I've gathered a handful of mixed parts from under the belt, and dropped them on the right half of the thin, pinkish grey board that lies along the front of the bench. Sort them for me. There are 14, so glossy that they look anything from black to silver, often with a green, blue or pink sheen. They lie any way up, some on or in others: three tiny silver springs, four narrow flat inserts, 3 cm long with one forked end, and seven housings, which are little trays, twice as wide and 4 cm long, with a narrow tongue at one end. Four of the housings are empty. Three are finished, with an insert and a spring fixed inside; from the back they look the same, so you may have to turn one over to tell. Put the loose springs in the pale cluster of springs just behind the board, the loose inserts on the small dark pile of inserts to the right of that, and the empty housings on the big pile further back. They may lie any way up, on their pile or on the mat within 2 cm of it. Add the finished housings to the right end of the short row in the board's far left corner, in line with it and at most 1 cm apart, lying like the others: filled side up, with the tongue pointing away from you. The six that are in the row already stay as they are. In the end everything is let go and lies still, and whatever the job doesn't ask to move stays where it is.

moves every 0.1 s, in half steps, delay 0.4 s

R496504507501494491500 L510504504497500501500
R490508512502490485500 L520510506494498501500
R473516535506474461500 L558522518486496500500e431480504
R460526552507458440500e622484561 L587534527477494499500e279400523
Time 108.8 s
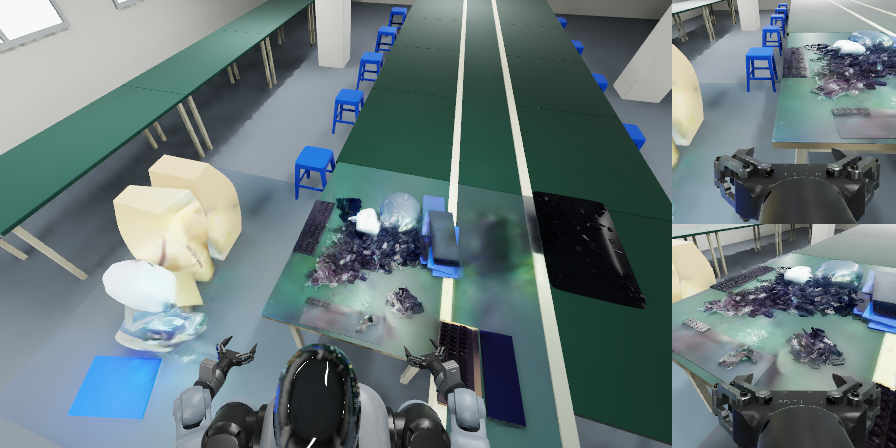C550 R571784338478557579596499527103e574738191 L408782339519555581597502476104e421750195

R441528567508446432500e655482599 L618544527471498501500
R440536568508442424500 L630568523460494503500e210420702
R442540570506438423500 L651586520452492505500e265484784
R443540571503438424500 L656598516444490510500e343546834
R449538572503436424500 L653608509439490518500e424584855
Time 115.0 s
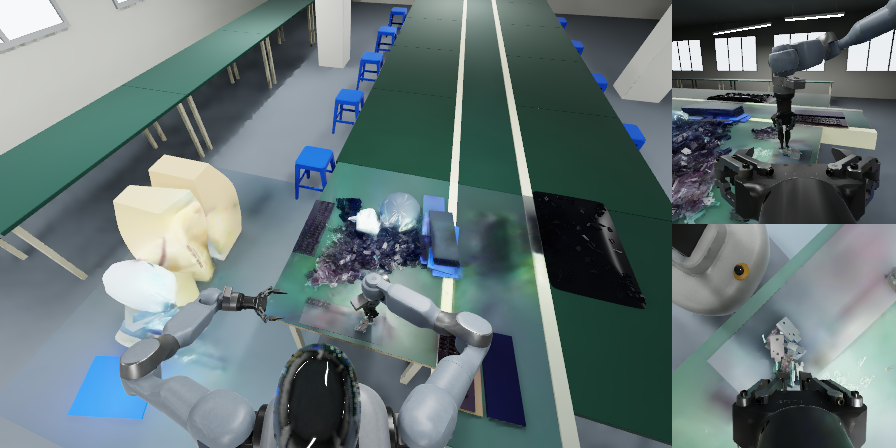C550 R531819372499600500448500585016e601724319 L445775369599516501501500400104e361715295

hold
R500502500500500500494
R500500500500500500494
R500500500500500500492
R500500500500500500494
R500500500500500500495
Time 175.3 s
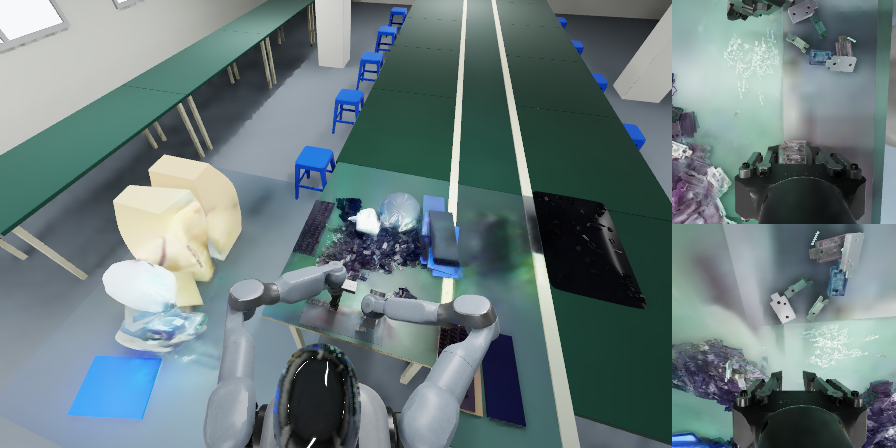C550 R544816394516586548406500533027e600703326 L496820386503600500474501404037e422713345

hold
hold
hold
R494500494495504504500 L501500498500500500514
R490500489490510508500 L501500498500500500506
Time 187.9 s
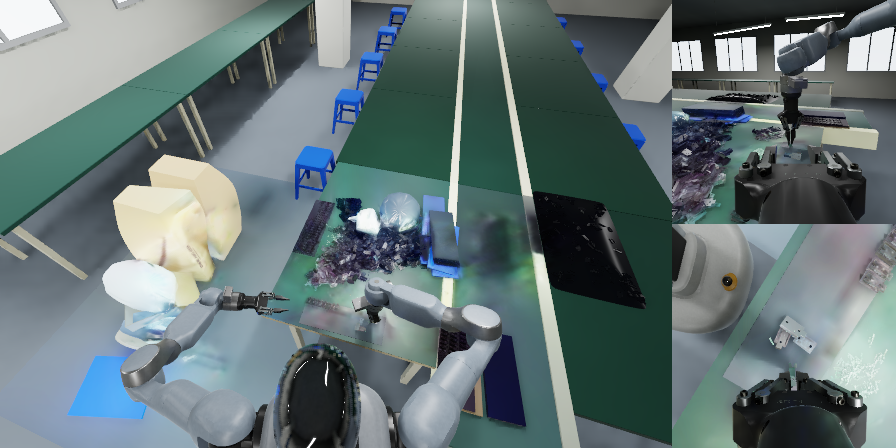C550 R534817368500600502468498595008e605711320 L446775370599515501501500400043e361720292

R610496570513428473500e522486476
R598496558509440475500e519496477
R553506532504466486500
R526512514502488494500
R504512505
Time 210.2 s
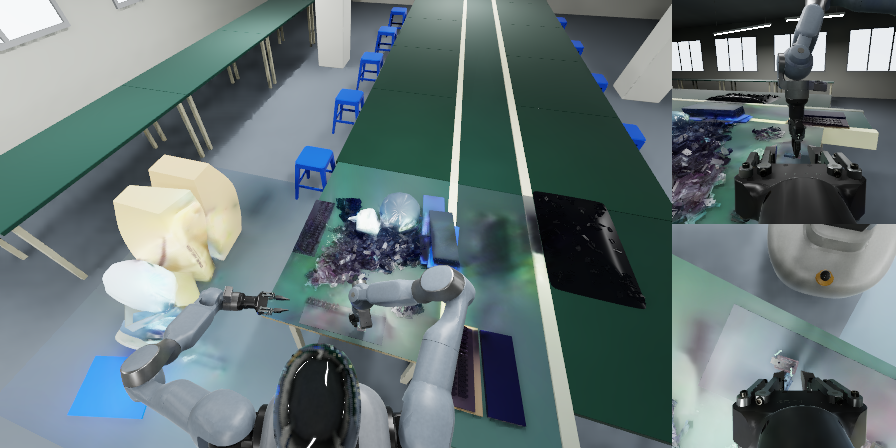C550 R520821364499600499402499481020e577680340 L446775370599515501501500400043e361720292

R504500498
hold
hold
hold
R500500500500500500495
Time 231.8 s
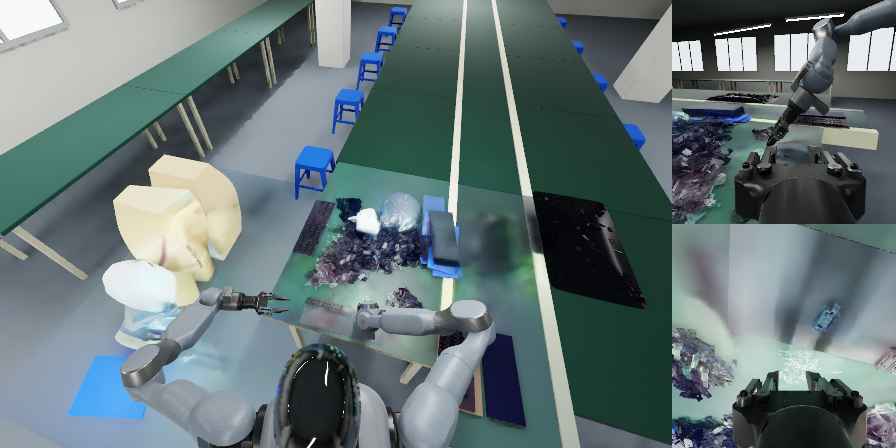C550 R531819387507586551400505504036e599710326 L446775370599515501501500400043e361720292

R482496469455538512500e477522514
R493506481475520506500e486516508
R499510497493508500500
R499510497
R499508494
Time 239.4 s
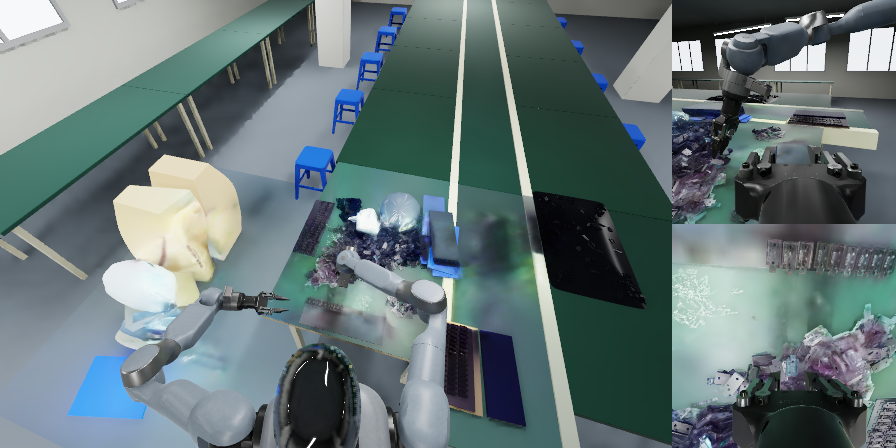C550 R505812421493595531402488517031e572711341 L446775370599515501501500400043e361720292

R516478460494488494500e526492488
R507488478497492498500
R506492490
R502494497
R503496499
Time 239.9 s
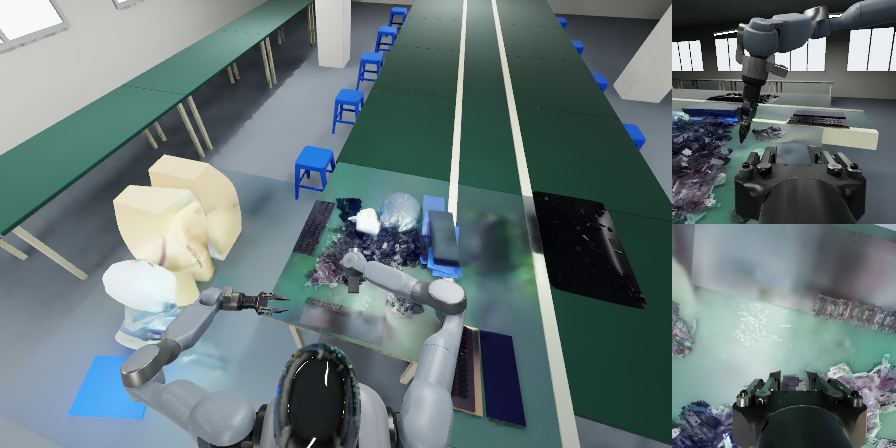C550 R514803404499598521400499500031e583704338 L446775370599515501501500400043e361720292

hold
hold
hold
hold
hold
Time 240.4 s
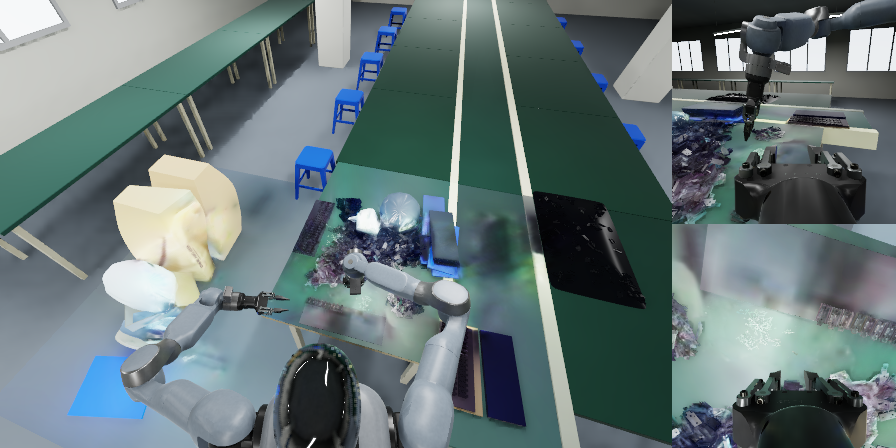C550 R515803403499598520400500498031e584703337 L446775370599515501501500400043e361720292

hold
hold
hold
hold
hold
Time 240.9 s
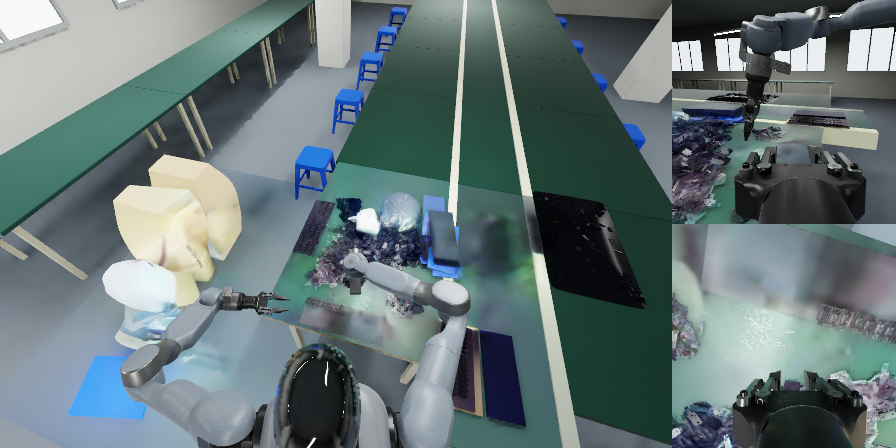C550 R515802403499598520400500498031e584703337 L446775370599515501501500400043e361720292

hold
hold
hold
hold
hold
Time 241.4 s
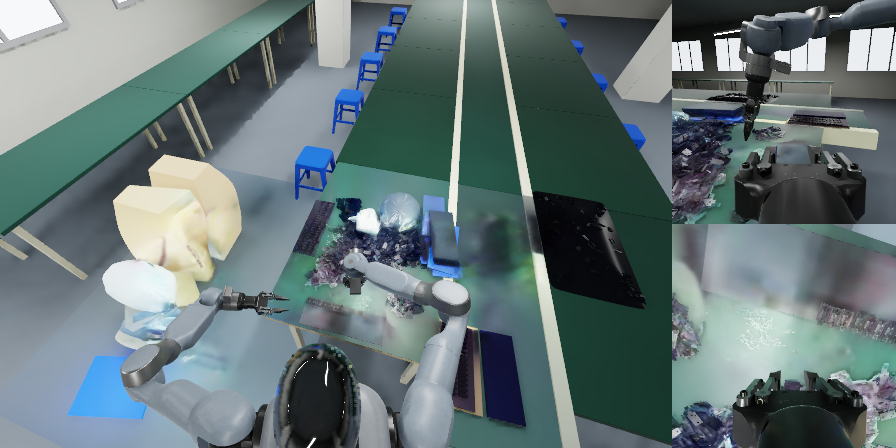C550 R515802403499598520400500498031e584703337 L446775370599515501501500400043e361720292

done
